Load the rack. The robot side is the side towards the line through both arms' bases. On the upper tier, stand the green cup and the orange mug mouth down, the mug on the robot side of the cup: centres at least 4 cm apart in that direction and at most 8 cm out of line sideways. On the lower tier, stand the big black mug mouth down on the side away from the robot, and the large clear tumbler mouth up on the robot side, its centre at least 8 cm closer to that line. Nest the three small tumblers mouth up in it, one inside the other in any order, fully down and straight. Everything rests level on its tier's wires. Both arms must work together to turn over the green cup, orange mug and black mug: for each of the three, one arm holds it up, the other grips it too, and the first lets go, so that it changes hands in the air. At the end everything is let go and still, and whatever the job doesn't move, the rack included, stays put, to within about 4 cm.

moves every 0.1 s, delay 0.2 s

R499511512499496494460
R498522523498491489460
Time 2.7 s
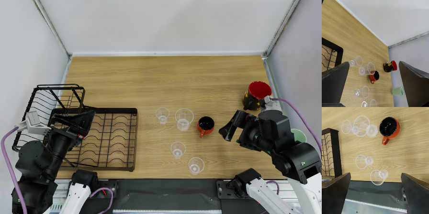C560 R556676323474567570588546489087 L437652330518510598557418497087

R497538541497484480460
R495546556498479475488
R493548566500474472492
R492546570503471471500
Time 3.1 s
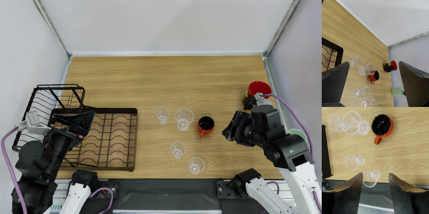C560 R557687330479577561595531493037 L437652330518510598557418497087

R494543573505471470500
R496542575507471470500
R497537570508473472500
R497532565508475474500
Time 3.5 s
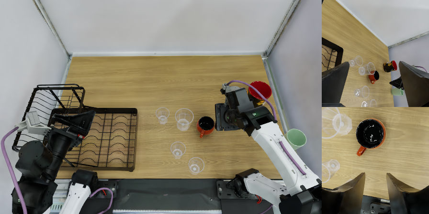C560 R555706348488587547598504517037 L437652330518510598557418497087

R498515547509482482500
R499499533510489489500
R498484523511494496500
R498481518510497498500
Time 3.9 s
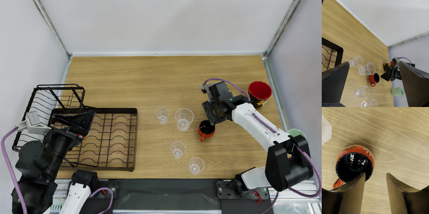C560 R555719360497590543592486537037 L437652330518510598557418497087

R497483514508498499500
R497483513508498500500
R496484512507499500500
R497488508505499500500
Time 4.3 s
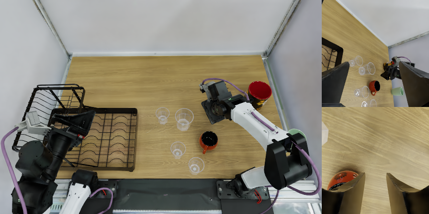C560 R555717362497588547590482539037 L437652330518510598557418497087

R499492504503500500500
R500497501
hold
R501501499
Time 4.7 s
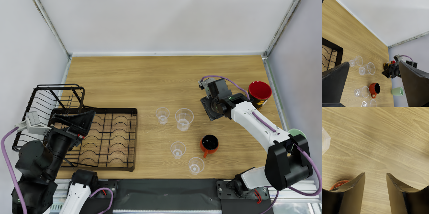C560 R554714365497586551590480539037 L437652330518510598557418497087

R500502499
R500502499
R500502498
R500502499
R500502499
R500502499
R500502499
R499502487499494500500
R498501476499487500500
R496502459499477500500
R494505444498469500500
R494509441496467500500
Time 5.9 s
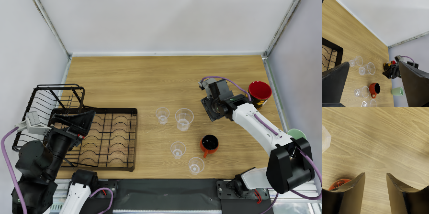C560 R554712361493584553588479544037 L437652330518510598557418497087

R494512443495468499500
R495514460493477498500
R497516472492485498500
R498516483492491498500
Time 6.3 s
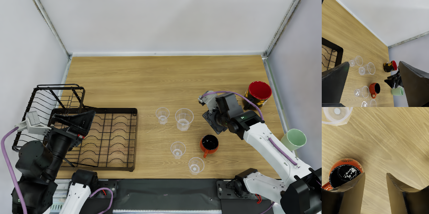C560 R553710348478582553573477565037 L437652330518510598557418497087

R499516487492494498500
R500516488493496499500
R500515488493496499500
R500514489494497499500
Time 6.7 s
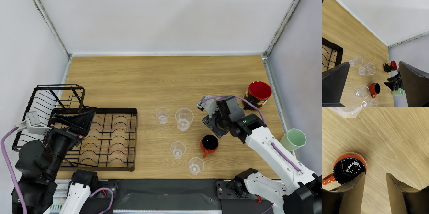C560 R553710347476583550569478569037 L437652330518510598557418497087

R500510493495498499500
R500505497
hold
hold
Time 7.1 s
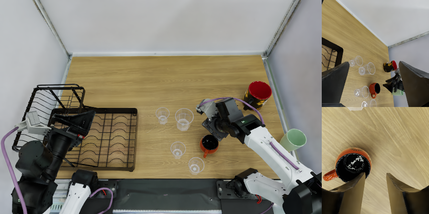C560 R553714344476586545567481572037 L437652330518510598557418497087

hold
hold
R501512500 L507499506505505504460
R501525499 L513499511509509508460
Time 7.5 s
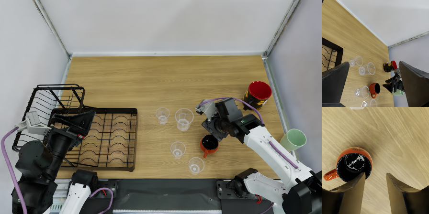C560 R552714344476586544567482572037 L437652330518510598557418497087

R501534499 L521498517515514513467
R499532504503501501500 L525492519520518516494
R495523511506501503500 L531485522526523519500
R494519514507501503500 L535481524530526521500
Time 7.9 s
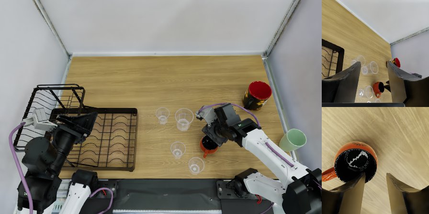C560 R554725340478589540566484573037 L441656335526508596563423489044

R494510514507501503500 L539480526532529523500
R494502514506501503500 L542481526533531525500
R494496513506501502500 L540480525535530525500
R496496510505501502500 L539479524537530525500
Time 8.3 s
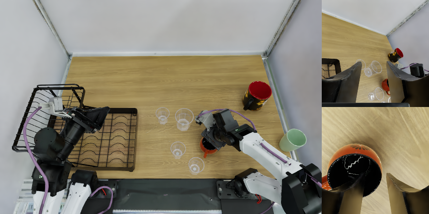C560 R554730341477588542566483573037 L451657344548496587569440460043

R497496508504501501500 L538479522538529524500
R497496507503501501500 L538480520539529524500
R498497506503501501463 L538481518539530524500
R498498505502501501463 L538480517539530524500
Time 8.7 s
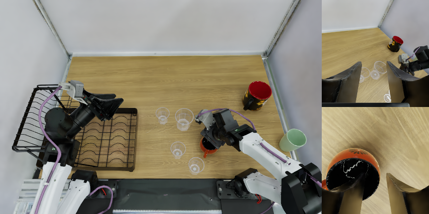C560 R553730342476587543567482572037 L461656354571491570564467430043

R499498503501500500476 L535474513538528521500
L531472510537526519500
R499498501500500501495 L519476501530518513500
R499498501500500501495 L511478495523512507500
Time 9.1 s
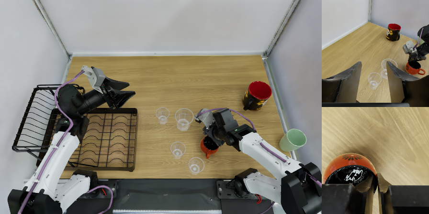C560 R553730343477586545567481572006 L472657363589494546546496411043

R499498501 L504484492515507503500
R499498501 L502486494510504502500
R499483501 L501488495507503501500
R499468501 L501489497506502501500
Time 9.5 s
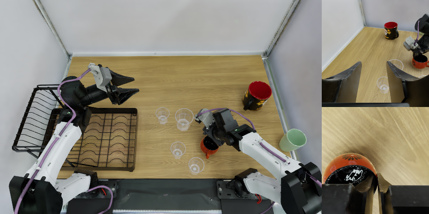C560 R553730343477586545567481572006 L475655363593493537537512408043

R494449500500504507495 L501490497504501500500
R488434501501507514495 L500492498
R482442496498512523495 L500495499
R478456490494515530495 L500497499
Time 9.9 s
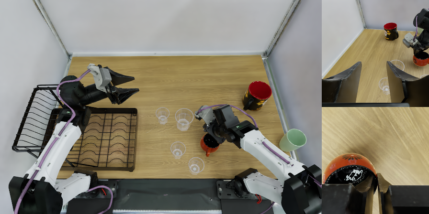C560 R551719344474584547569482571006 L475653363593492535536516408043

R475468489490516534495 L500497499
R470470491488516537495 L500498499
R460463503489515540495
R452457513490514542495
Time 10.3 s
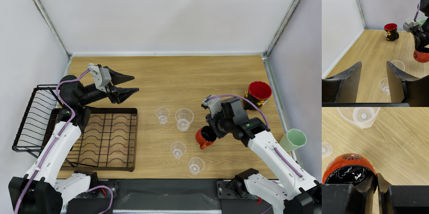C560 R546709343459578548580506560006 L475652362593492535536517408043

R444450528491513544495
R438447539491511545495
R435446546489509545495
R433445548489507545495
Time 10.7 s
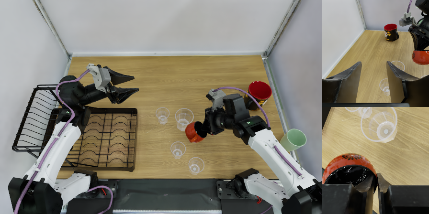C560 R533703346441567545580541544006 L475652362593492535536517408043

R434443546488504545495
R435442543487501545495
R437442536486497544495
R439443531485494543495
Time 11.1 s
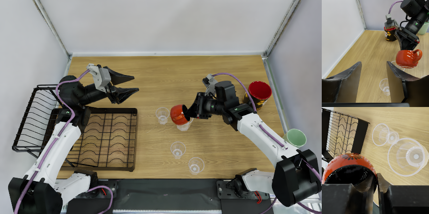C560 R517698360425551542563573524006 L475652362593492535536517408043

R445447525483491540495
R449450520481488539495
R455456514480485535495
R460462508479482533495
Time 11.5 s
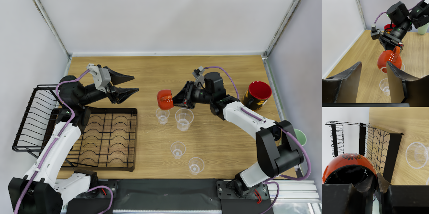C560 R501693369410531532534594505006 L475652362593492535536517408043

R468468502481481528495
R475472497483481524495
R485472494491486517495
R492471494499490512495
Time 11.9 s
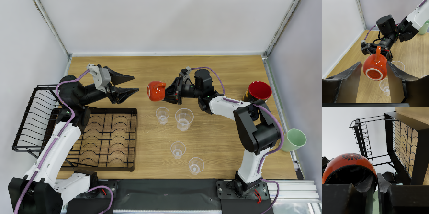C560 R490692373402513515510598481006 L475652362593492535536517408043

R497471495504494509495
R498474497507496507495
R498479499506497505495
R498483500506498504495
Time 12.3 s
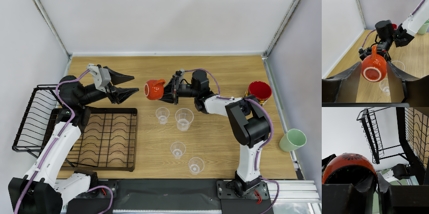C560 R489689372400506508504597475006 L475652362593492535536517408043

R498486500505499503495
R499492500504500502495
R499498500
R500500500
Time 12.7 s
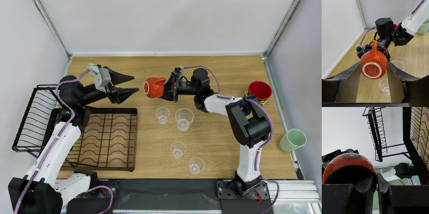C560 R488685372400502506501598480006 L475652362593492535536517408043

hold
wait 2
L512503506500504505500
L524505513500508509500
L537510519500509511500
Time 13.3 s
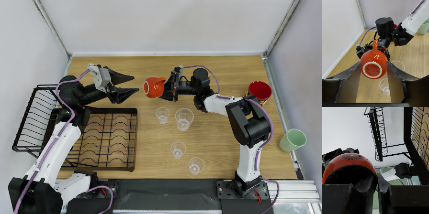C560 R488685372400502506501598480006 L475651362594492534535517408043

L542521523499508511500
L538529520498504509500
L533527519499500506500
L524520517500497503500
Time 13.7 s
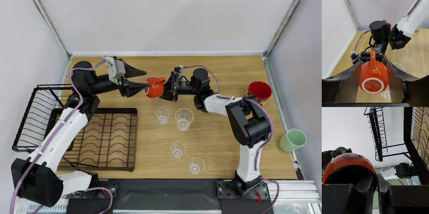C560 R488685372400502506501598480006 L489653366598500522521519404043

L518513516502496502500
L510505514503495501500
L504499512505495500500
L500497510505496500500
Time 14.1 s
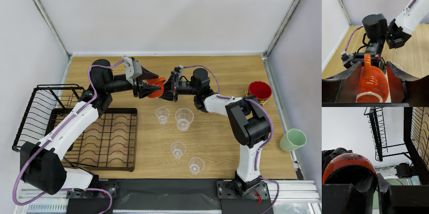C560 R488685372400502506501598480006 L496659369598504522521516404043

L499497508505497500500
L499498507504498500500
L499498507504498500500
L499498506503498500460
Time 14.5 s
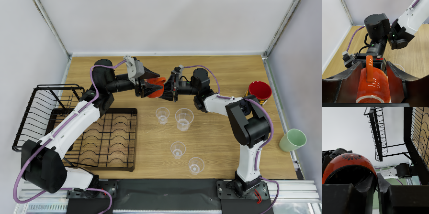C560 R488685372400502506501598480006 L496659370597504523522518404043

L500499505502498500460
L500500503501499500469
L500501501500500500489
L500500500500500500489
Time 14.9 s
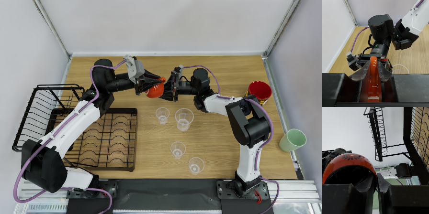C560 R488685372400502506501598481006 L496658371597503525524520405012

L500500500500501500489
hold
hold
hold
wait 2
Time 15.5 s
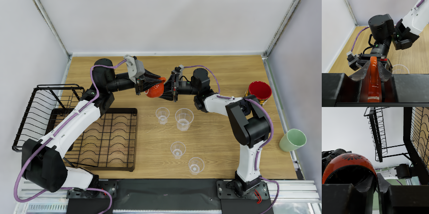C560 R488685372400502507501598480006 L496658371597503525524520405012

R500500499499499500532
R500500499499499500532
R500500499500499500528
L500497498
L500496497
L500496497
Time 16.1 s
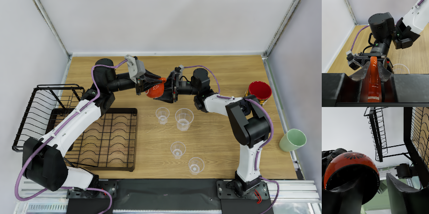C560 R488685372400502506501598480037 L497660372597504525524519405011

L499496497
R513504506 L488493497500498500490
R527508513 L476489496499497500490
R538511517500501496507 L459482510494487502490
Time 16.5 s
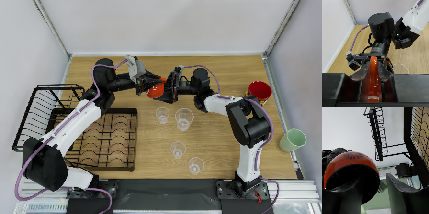C560 R488685372400502505501598480037 L497660372597504524523519405011

R546514521500503493507 L444475527490478504490
R543516517500504489505 L434473535486471507490
R537512510501503486500 L428478536482467508490
R532507506502502485500 L422491526477464510490
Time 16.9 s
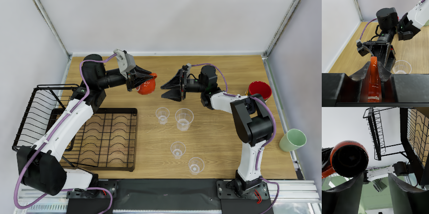C560 R500688377401507509505597478044 L484650377593506537536517408011

R532505506503501484500 L419503518473463510490
R533507506502501483500 L417510506471463510490
R536512506500502482500 L415513496470464510490
R538515505499503481500 L416517483469464509490
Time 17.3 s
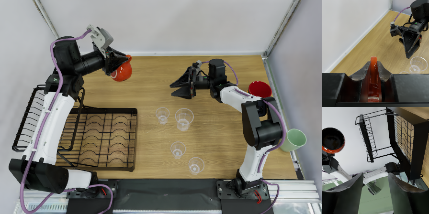C560 R509688380403520512517597481044 L461640384574518564564509424011

R539516505499504480500 L418518472468464509490
R545516506499504477500 L423521458467465508490
R550517508499505474500 L427521448467466508490
R562521511499506469500 L431528439467467507490
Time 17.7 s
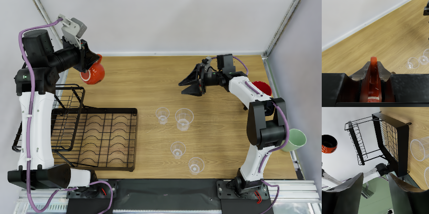C560 R519689382408535516532593480044 L437636379547537580586501449011

R572529512497507464500 L435533433466468507490
R581537513494508460500 L436545436466470505490
R586540512492509457500 L435550440466471505490
R589539510492509456500 L435560449468474503490
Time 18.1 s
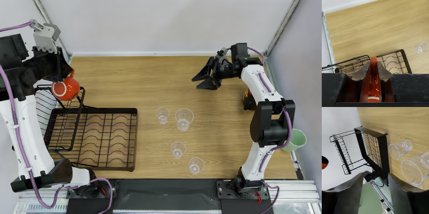C560 R537689389423558526555582482044 L417639363518558579598498479011

R590537509492508456500 L438564454470477501490
R591535510493508456500 L448563459473482499490
R593533511493509455500 L457555461478486499490
R594532512493510455500 L475535472485492500490
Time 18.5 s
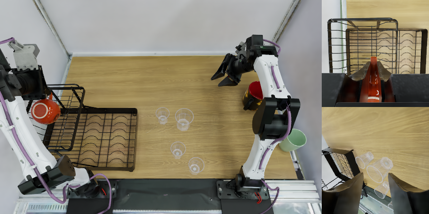C560 R561694394454582533579555474044 L396654351498577564600497506011

R596530512493510455500 L489521481491496500490
R590527512494510458500 L498509489495499500490
R584525511494509462500 L501508491495499500490
R561519507495506472500 L501509491495499499490
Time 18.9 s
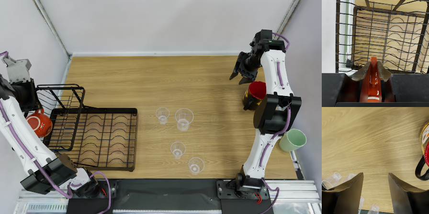C560 R584700399491594534591521465044 L390661346494582556599499512011

R541513507497503481500 L500509491495498499490
R525508505498502489500 L501508492496499499490
R517507505499501493500 L501506493497499499490
R514507505499501495500 L501503495
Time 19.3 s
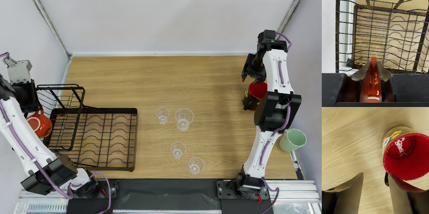C560 R596703399511594531592502460044 L390662345494583555599499512011

R513507505499501495500 L501502496
R511507504498501496500 L500501498
R509506503498501498500
R505503501
